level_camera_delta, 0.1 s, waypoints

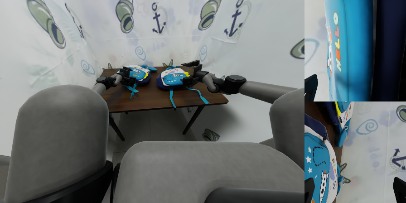R 185 251 480, -62 20 76, -13 -98 15, 89. L -176 369 641, 43 41 80, -20 91 -36, 89. Base. Camera 426, 0 72 69, 100 0 0

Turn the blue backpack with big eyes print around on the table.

R500500500500501500500 L506500506501500499501
